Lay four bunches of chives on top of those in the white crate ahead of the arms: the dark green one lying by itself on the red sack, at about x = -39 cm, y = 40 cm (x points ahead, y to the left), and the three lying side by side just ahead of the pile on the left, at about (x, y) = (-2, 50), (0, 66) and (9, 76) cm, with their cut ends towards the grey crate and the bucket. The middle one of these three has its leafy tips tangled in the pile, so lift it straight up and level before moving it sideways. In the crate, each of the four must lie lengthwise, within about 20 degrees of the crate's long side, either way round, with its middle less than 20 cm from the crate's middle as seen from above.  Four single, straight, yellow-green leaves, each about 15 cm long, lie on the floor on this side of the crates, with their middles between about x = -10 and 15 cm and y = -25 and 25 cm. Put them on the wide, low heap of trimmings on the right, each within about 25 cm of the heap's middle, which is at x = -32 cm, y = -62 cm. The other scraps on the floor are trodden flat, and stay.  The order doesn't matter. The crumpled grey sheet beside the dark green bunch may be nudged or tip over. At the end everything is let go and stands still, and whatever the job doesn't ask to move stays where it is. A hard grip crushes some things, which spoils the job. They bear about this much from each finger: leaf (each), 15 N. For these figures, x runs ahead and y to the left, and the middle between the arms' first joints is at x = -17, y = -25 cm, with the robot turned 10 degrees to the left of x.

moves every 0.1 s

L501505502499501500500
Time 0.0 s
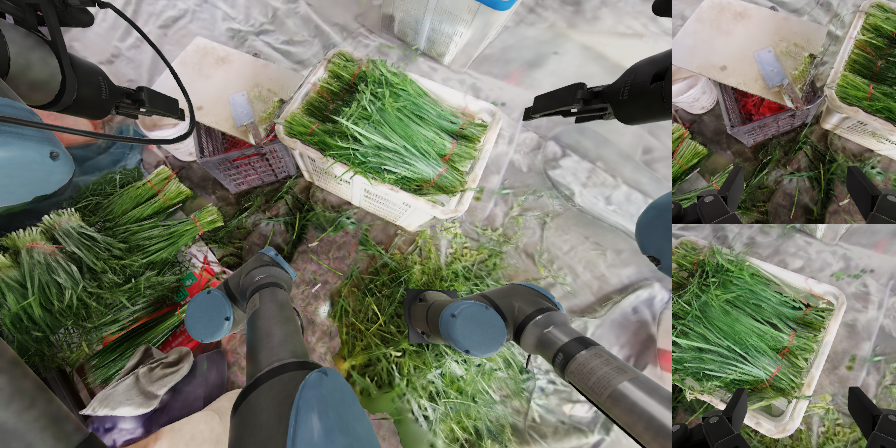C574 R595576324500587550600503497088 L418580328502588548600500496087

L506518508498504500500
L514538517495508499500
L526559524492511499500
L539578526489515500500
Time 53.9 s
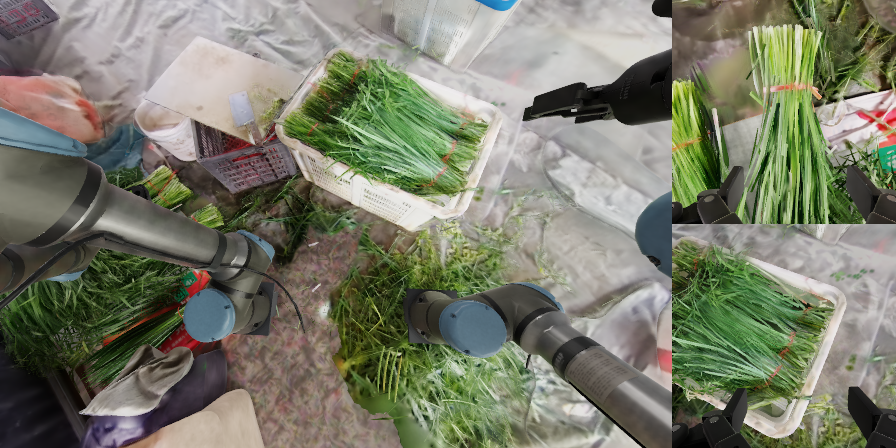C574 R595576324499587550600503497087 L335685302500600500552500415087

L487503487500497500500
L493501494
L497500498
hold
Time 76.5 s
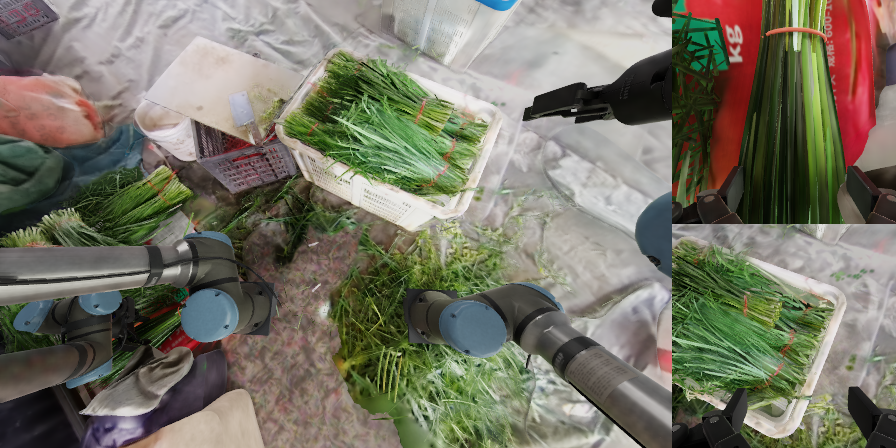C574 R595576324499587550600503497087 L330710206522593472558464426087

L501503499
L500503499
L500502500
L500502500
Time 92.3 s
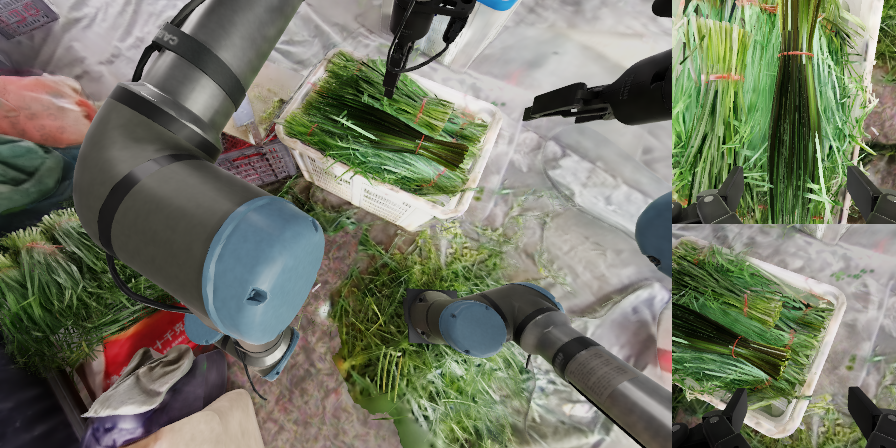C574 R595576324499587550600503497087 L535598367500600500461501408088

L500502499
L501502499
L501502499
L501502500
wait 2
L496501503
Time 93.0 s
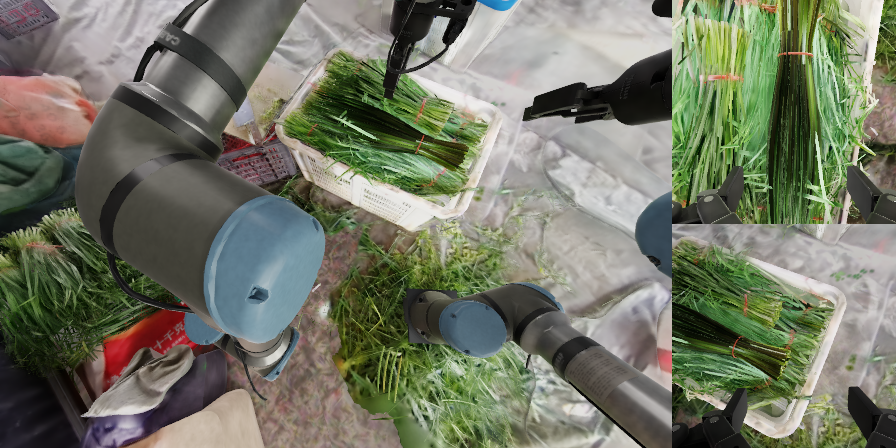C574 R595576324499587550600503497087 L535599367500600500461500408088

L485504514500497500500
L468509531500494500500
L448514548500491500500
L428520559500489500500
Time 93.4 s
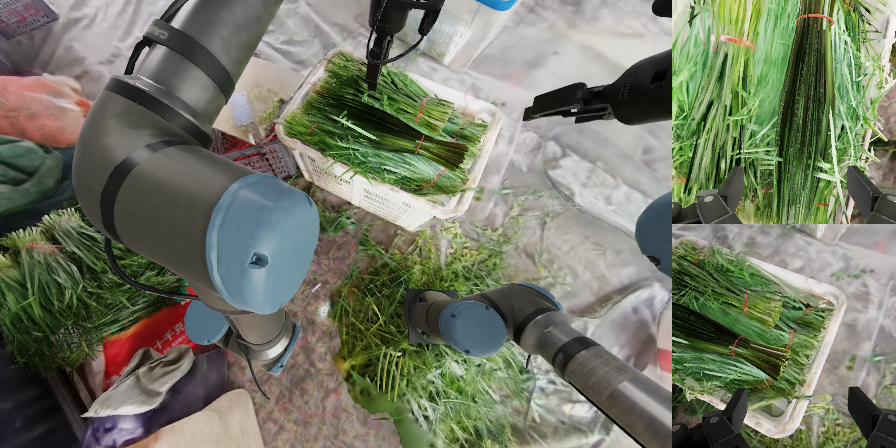C574 R595576324499587550600503497087 L523602379500600500469500405088

L408525567500487500500
L388528571500485500500
L368532571500483500500
L410521544500489500500
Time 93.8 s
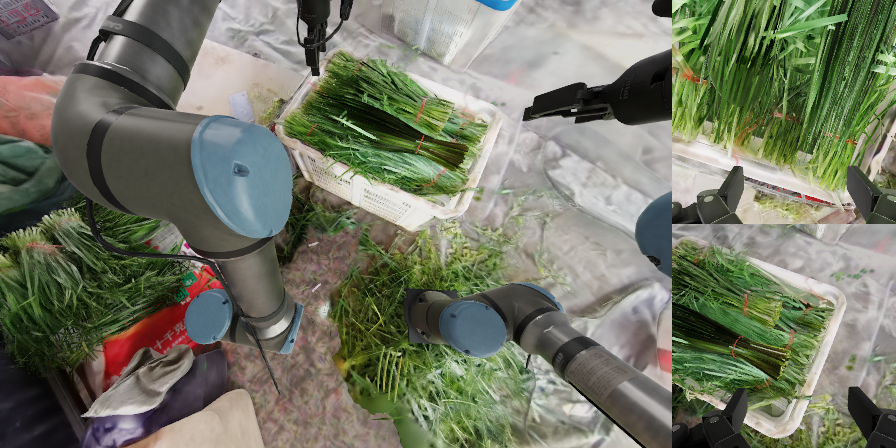C574 R595576324499587550600503497087 L482612402500600500487500401088

L399523539500488500500
L376527536500485500500
L387524532500486500500
L381526521500486500500
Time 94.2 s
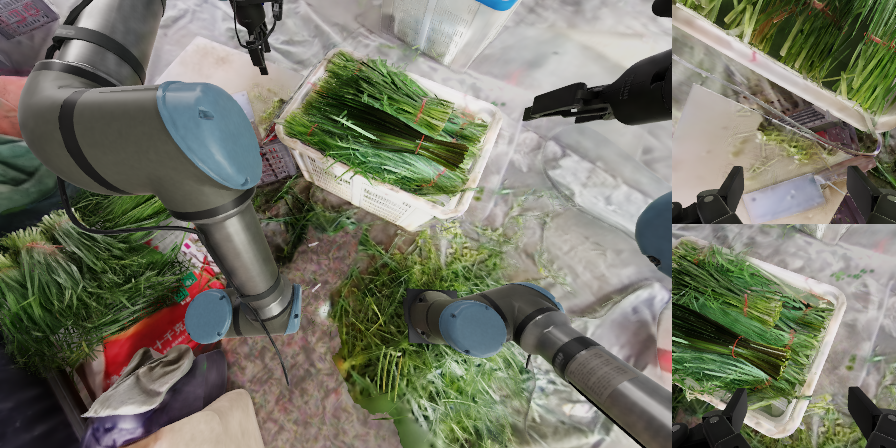C574 R595576324499587550600503497087 L444621413500600501503501400088

L361529513500485500500
L373526510500486500500
L374527497499486500500
L358531483500484500500
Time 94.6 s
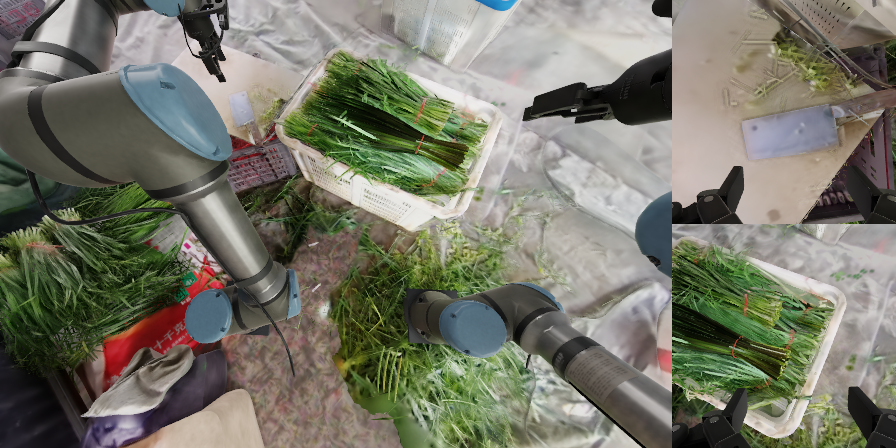C574 R595576324499587550600503497087 L398630414500600500520500402088

L372527483500486500500
L378526471500486500500
L368529458500485500500
L381526461500486500500
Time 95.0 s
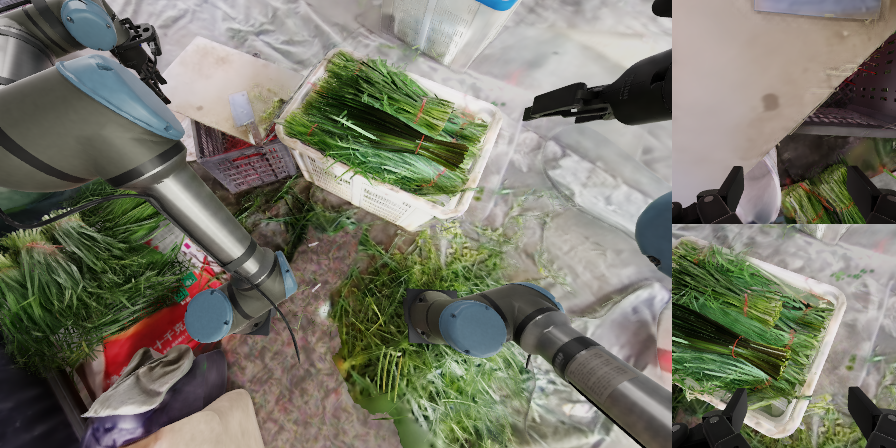C574 R595576324499587550600503497087 L348641402500600501539501408088

L392525451500487500500
L390526439500486500500
L401523444500487500500
L415522442499489500500
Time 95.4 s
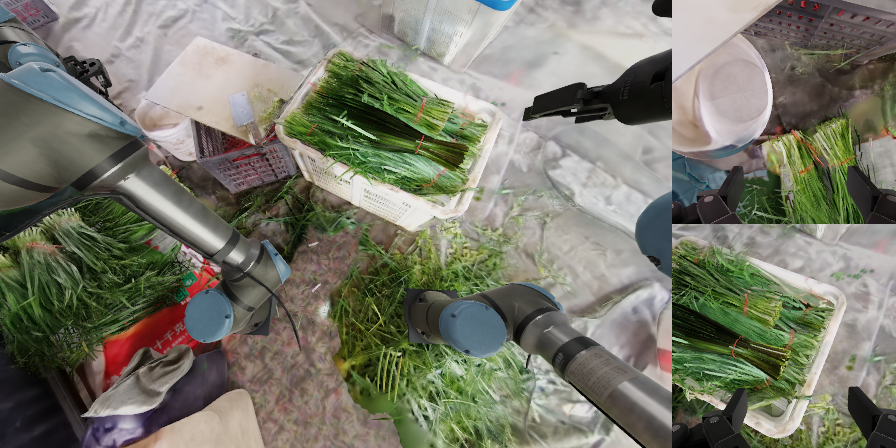C574 R595576324499587550600503497087 L314649383500600501553501415088

L416522434500488500500
L394528411500485500500
L415525418500487500500
L435520431500490500500
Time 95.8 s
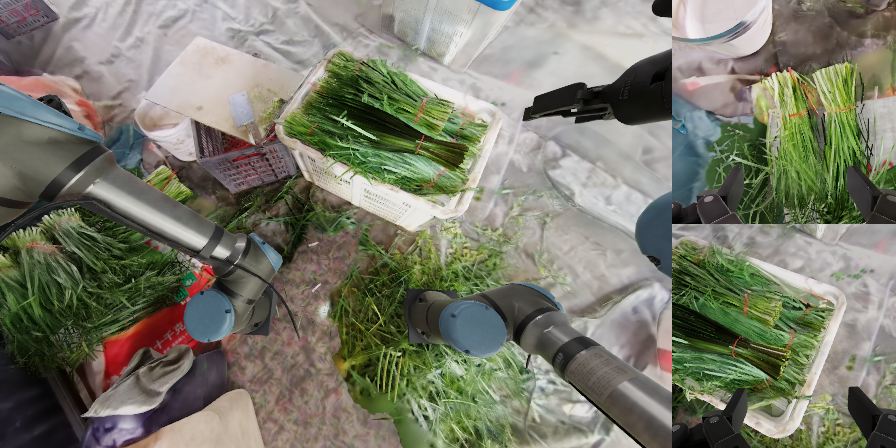C574 R595576324499587550600503497087 L283657355500600500566501425088

L454515446500492500500
L473509466500495500500
L488505485
L497502496
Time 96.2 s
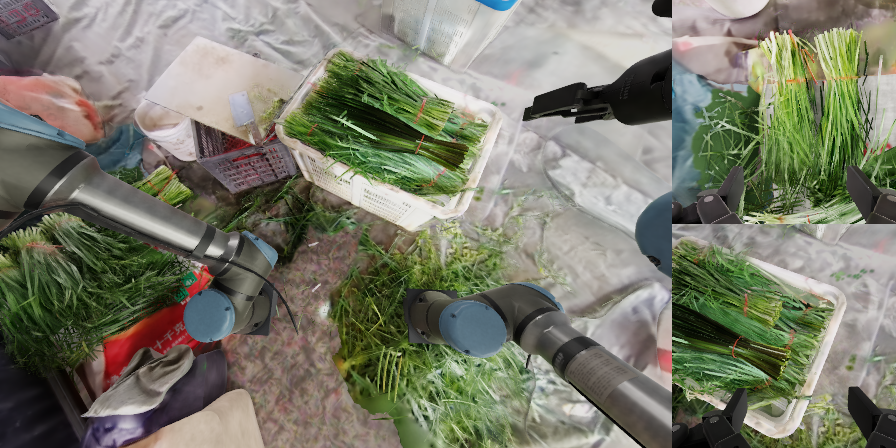C574 R595576324499587550600503497087 L273660343500600500570501429088

hold
hold
hold
L497524500
L495576501
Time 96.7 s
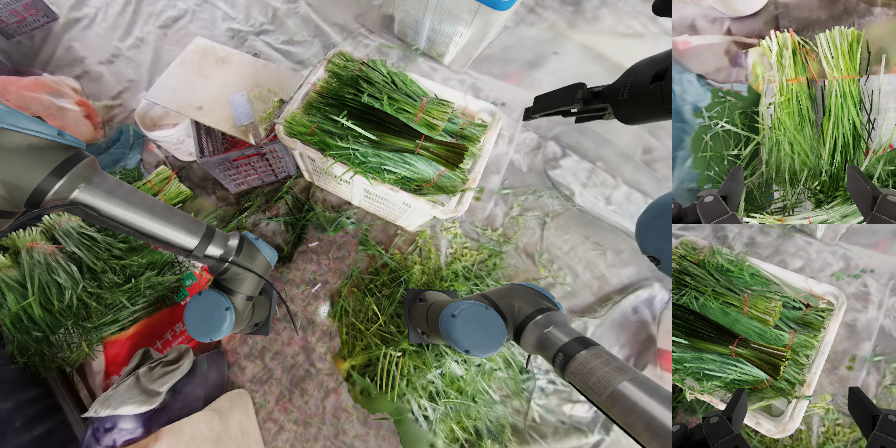C574 R595576324499587550600503497087 L273665343499600501570501429088

L498623500
L503615497
L504562497
L502517498
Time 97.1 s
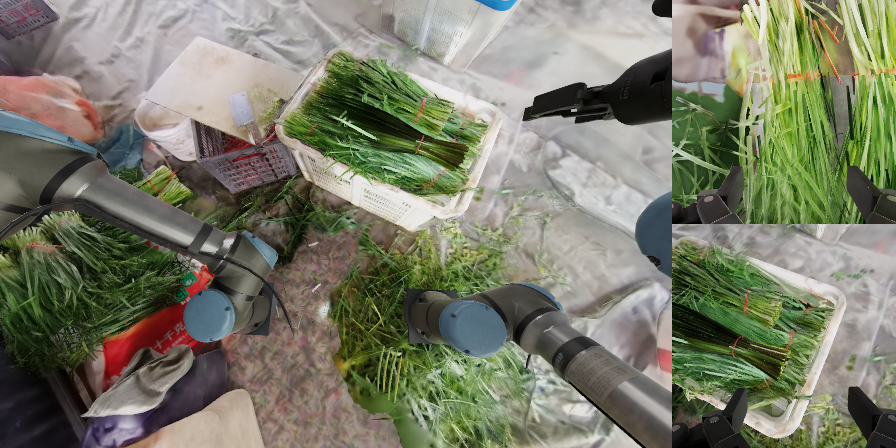C574 R595576324499587550600503497087 L273698343499600500570501429088

hold
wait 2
L500527498
L503578495
L506600492
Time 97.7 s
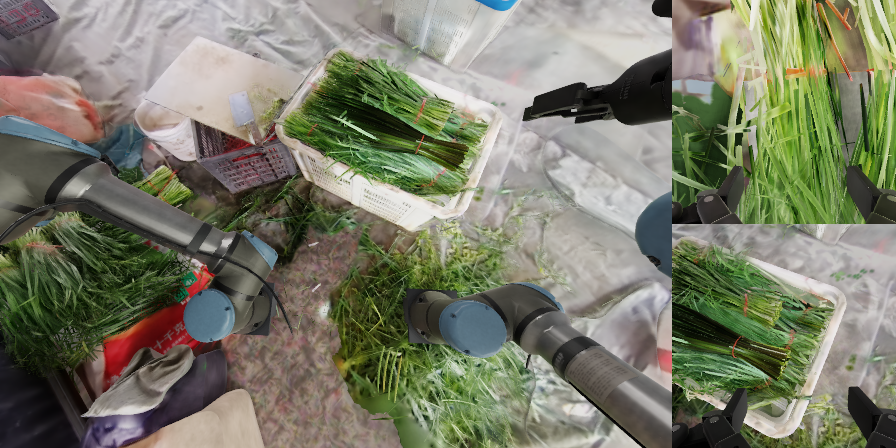C574 R595576324499587550600503497087 L274713342499600500570501429088

L506567494
L502520498
hold
hold
hold
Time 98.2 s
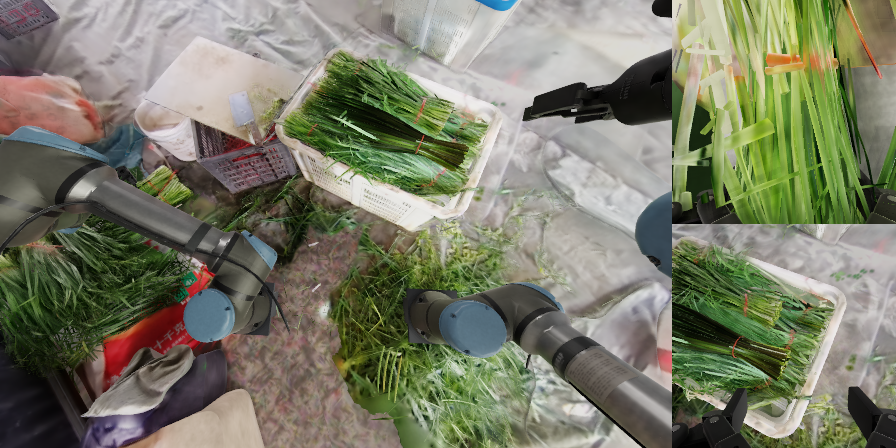C574 R595576324499587550600503497087 L275724341500600500570500429088

L499499501500500500460
L500497500500500500460
L500496500500500500460
L501496499500500499460
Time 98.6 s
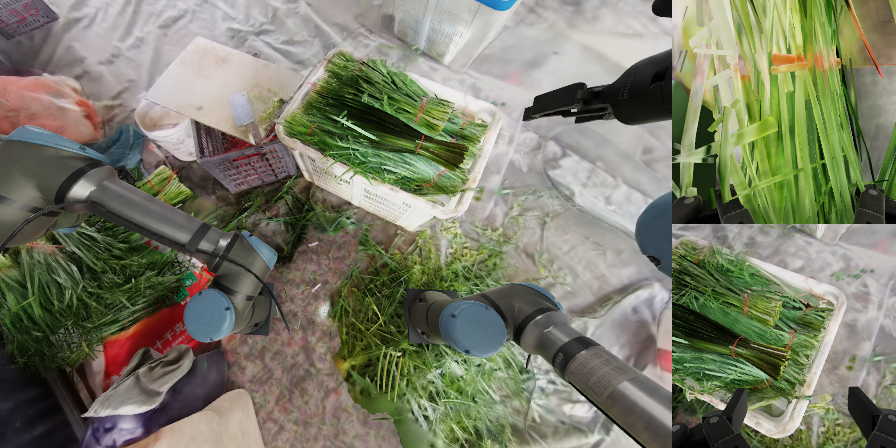C574 R595576324499587550600503497087 L275724341500600500570501429072

L501495500500500499460
L500494500500500500460
L499494500500500501460
L499495500
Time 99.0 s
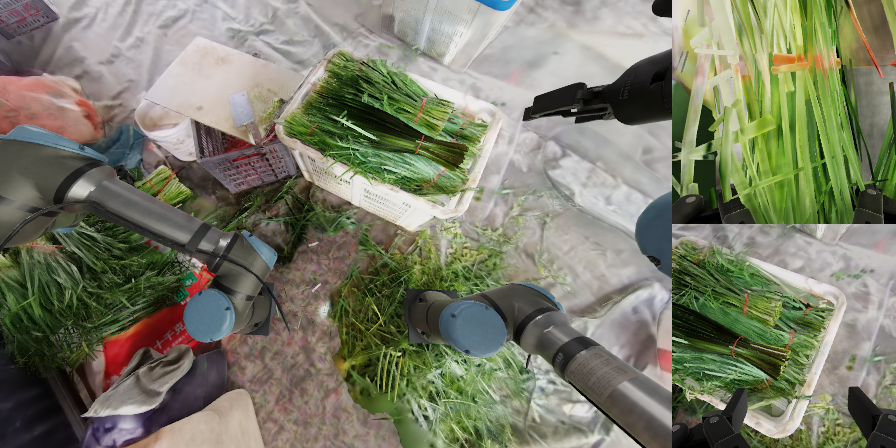C574 R595576324499587550600503497087 L275722341500600500570500429071

L499483501
L499470502
L499452501
L500444501
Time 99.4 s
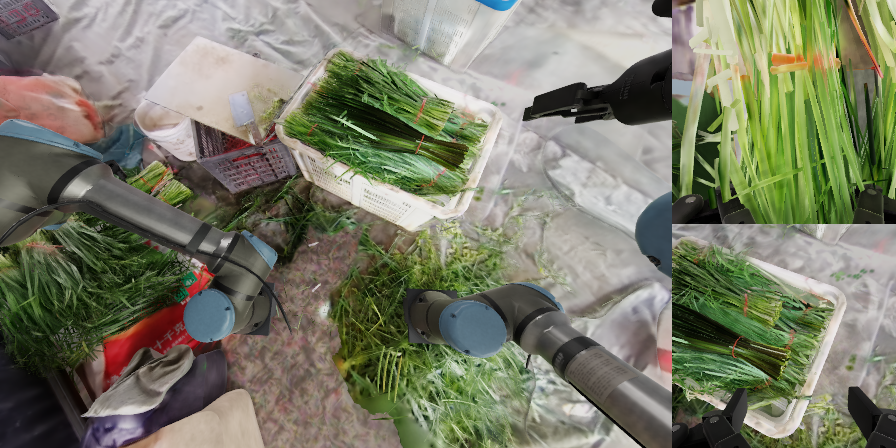C574 R595576324499587550600503497087 L275711341500600500570500429071

L500438500
L500438501
L499437501500502500490
L498437501
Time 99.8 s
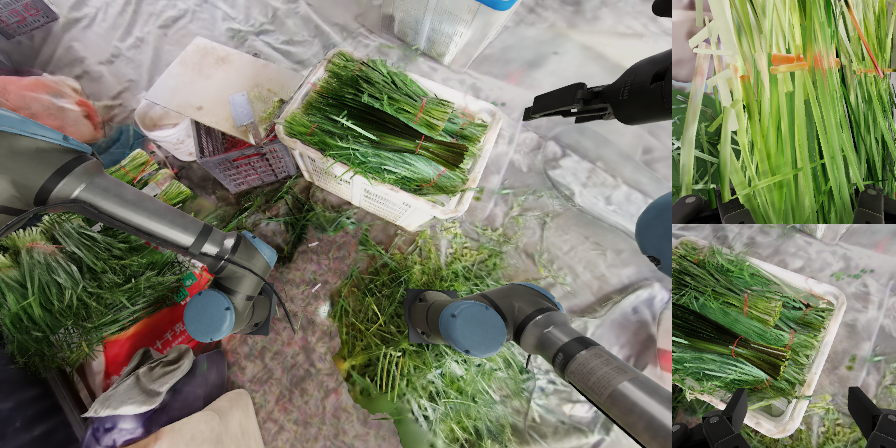C574 R595576324499587550600503497087 L275690341500600500569500428071

L499437501500504500490
L499437501500504500490
L499436501501505500490
L499437501501504501490
